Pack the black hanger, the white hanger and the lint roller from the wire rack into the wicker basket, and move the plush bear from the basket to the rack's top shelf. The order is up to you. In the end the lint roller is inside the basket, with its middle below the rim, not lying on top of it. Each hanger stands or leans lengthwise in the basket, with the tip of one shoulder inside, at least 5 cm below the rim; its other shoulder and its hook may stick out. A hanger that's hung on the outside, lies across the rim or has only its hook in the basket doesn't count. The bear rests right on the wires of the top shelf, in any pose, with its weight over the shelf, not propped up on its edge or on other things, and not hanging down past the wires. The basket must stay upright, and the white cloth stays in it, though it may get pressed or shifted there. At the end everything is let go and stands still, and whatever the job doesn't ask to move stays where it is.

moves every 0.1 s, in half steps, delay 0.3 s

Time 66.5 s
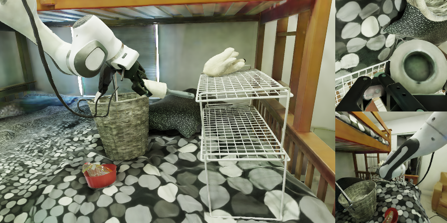C517 R477546479547570554492443582063e382462363

R356420580528514554490
R367436573524518555490
R377448568520520555490
R400474561514522554490
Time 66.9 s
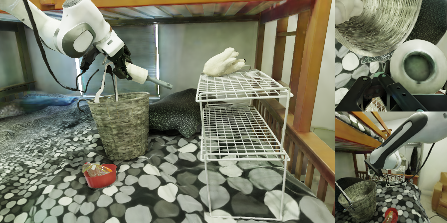C517 R457531494532569565510430570063e381459358

R417492555510524552490
R441518556506530553490
R457536559504534555490
R480560568499540560490
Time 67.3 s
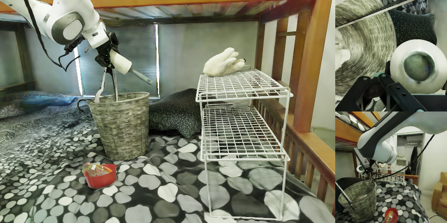C517 R440522504520568571534428560063e379458358

R501574575497544564490
R527588578494550568490
R547596582492552570490
R558608575488552567490
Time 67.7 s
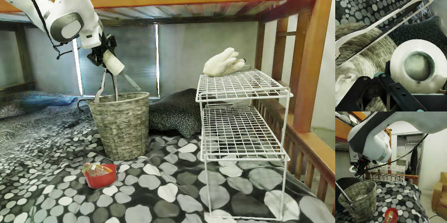C517 R433524512511570571561439551063e378462363

R560614569486550567490
R552620556485544561490
R543624545486540555490
R528628535489532543490
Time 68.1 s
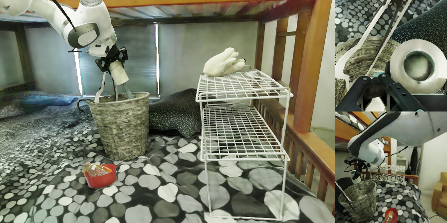C517 R439536520502574567587466535063e383473374

R519630528490526535490
R506624521491518527490
R500616516492514521490
R497598512494510515490
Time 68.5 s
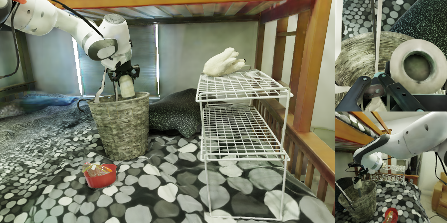C517 R446550524495577563597489521063e390485382

R495584509495508511490
R493568507497508508490
R495556507497506506490
R495548507498506504490
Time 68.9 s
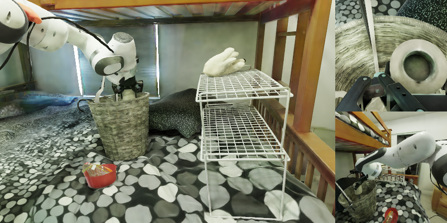C517 R448568526491578561599500515063e395495387

R497542508498506502490
R498538504498506502490
R498534502498506502490
R498530500498506502490
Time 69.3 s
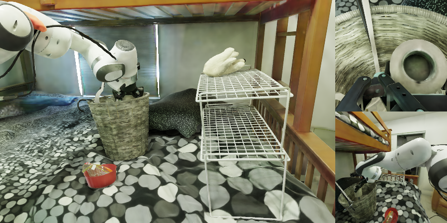C517 R448574527489578561599502515063e396498388

R498528498
R498526498
R498526498
R496524498
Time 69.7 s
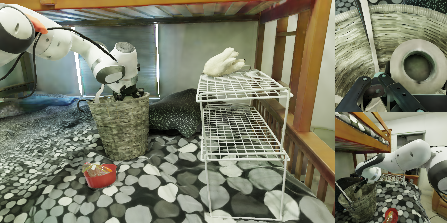C517 R448575527489578562599502514063e396499388

R498520498
R498508500
R498496502
R498488502
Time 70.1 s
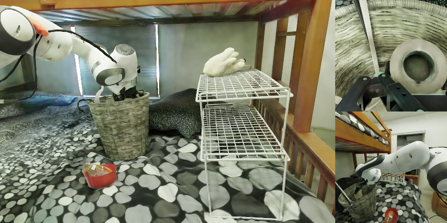C517 R448578527490578561599503513063e396500389

R498488502
R498492500
R498496498
R498498496
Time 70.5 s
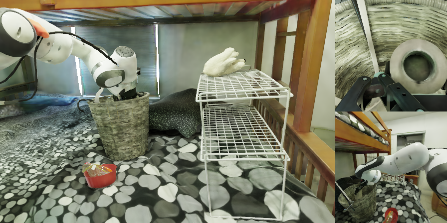C517 R448579527490579561599503512063e396501389

R498498496
R500498496
R501498494
R501498494
R501498494
R501500494
R501502494
R499502494
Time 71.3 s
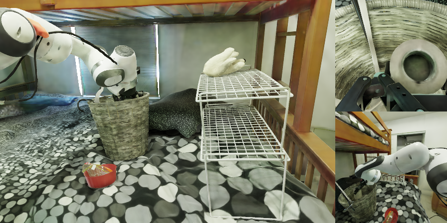C517 R448578528490578561599503512063e396501389

R499502494
R498502496
R498502496
hold
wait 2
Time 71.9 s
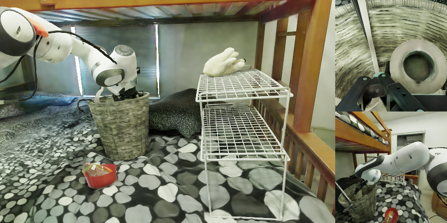C517 R448578527490579561599503512063e396501389

hold
hold
R500498500500498500519
R500498500500498500519
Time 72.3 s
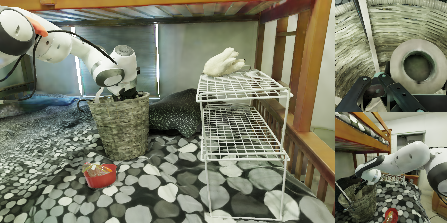C517 R448579527490579561599503512063e396500389

R500498500500498500519
R500498500500498500513
R499488490
R498476480
